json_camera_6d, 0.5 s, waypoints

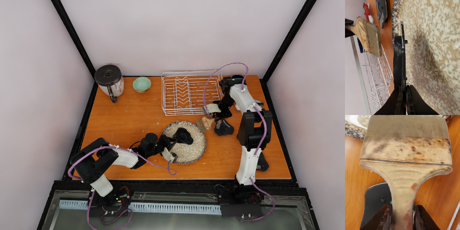R 230 18 1003, -24 61 75, -28 -79 55, 18. L 12 133 976, 77 -22 60, -33 67 67, 2. Camera 967, -2 -54 -84
{"right": {"position": [0.230, 0.018, 1.003], "rotation": [-0.930, 0.082, -0.359, -0.281, -0.787, 0.549], "gripper": 0.018}, "left": {"position": [0.012, 0.133, 0.976], "rotation": [0.547, 0.711, -0.442, -0.328, 0.668, 0.668], "gripper": 0.002}}

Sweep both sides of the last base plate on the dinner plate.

{"right": {"position": [0.230, 0.018, 1.003], "rotation": [-0.930, 0.081, -0.359, -0.281, -0.786, 0.550], "gripper": 0.000}, "left": {"position": [0.002, 0.165, 1.012], "rotation": [0.552, 0.697, -0.458, -0.401, 0.704, 0.586], "gripper": 0.000}}
